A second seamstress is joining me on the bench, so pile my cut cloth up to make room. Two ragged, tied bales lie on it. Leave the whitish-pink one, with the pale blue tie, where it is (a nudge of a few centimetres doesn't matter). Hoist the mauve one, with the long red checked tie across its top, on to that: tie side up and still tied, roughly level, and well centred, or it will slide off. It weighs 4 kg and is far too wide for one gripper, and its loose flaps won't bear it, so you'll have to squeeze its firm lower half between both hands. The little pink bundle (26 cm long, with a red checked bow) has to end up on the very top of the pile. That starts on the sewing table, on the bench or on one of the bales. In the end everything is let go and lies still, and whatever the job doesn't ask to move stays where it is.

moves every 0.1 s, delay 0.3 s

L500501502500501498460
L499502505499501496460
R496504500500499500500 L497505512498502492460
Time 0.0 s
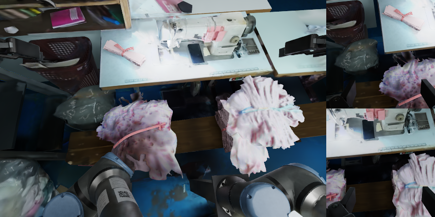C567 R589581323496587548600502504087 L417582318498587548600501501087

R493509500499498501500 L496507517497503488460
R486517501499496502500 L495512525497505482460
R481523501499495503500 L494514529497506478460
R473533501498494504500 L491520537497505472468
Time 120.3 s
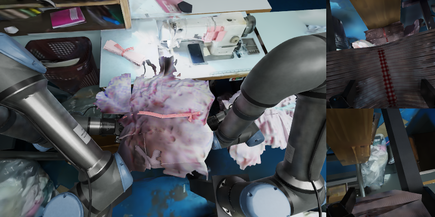C567 R535702294418547468525480405087 L480685302591541507501479598087

R501489507 L501490507
R502489507 L502490507
R503489507 L502490506
R503489507 L502490506
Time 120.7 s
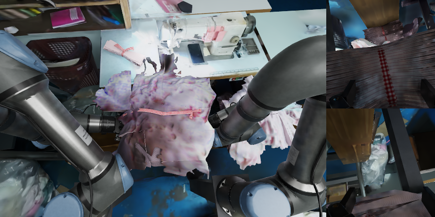C567 R536699295418547468525480405087 L480682303591541507502479598087

R503488507 L502489506
R503488506 L503489506
R503489506 L503490506
R503489506 L503490506
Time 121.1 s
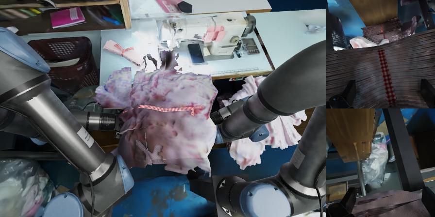C567 R537695297418547468525480405087 L481678305591541507501479598087

R503489506 L503490506
R503488506 L503490505
R503489505 L503490505
R503488506 L504490505
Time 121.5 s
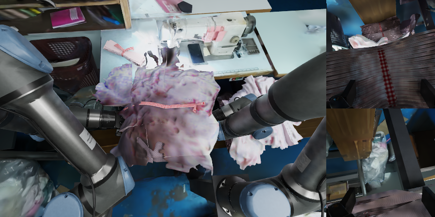C567 R538691299418547468525480405087 L482674307591541507501480598087

R504489506 L504489505
R505488506 L505489505501500499500
R505488505 L505489504
R505488505 L505490504
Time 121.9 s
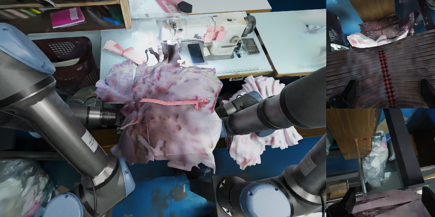C567 R540688300418547468525480405087 L483671308591541507501480598087

R505489505 L505489504
R505489505 L505489505
R506489505 L505489505
R506489505 L505490505
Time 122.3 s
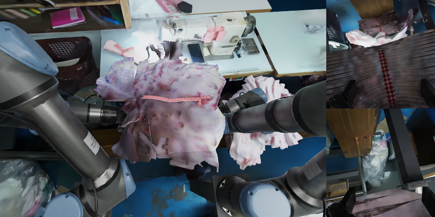C567 R541684301418547468525480405087 L485667309592540507501479598087

R506489505 L506490504
R506489505 L506490504500499500500
R506489505 L506490504
R507489505 L506490504
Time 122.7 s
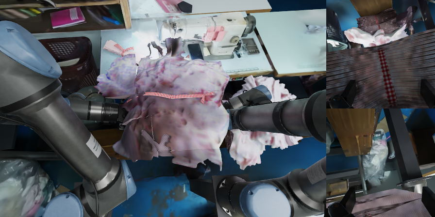C567 R543680302418547468525480405087 L487663310592540507501479598087

R507489505 L507491505
R507490505 L507491505
R507490505 L507491504
R507490505501499501500 L507491504
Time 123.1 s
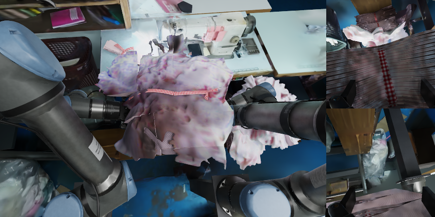C567 R546676303418547468525480405087 L490660311592540508501480598087

R507490505 L507491504
R507490505 L507492504501500499500
R508490504 L508492504
R509490505 L508492504
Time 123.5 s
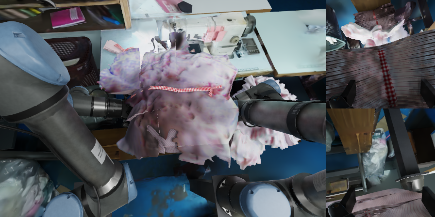C567 R548673305418547468525480405087 L492657312592539508500480598087

R509491505 L508492504
R509491505 L508492504
R509491504 L509492505
R509491504 L509492505501499500500
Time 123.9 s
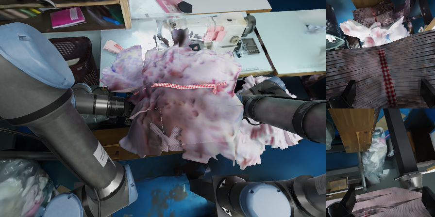C567 R551670306418547468526480405087 L495655313592539508500480598087

R509491505 L509492505
R510491505 L510492504
R510491504 L510492504
R510492504 L510493504501500499500
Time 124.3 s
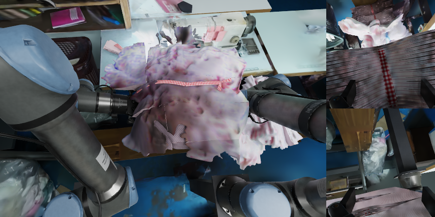C567 R555667307418547468526480405087 L498652314592539508500480598087

R510492504 L510494504
R511492504 L510494505
R511492504 L510494504
R510493504501499501500 L510495504
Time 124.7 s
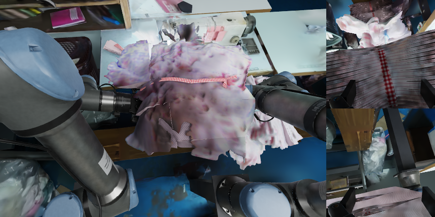C567 R558664308418547468526480405087 L502650315592538508499480598087

R510494504 L510495504
R511495503 L510496504502500499500
R511496503 L511495504
R511496502 L511496504
